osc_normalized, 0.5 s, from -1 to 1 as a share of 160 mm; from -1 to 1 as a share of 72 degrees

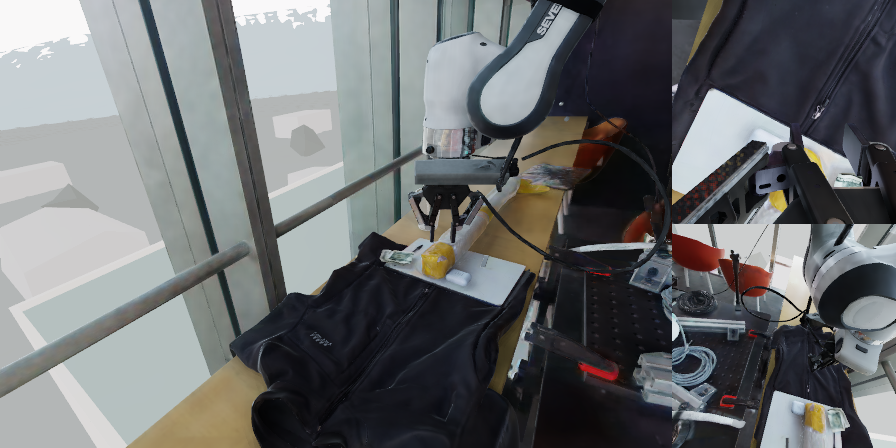R 537 22 194, 3 -2 -100, 89 45 1, 34. Camera 322 596 508, 59 -69 -42, -78 -61 -9

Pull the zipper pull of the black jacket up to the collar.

[0.113, -0.062, -0.427, 0.017, 0.014, -0.251, 0.23]
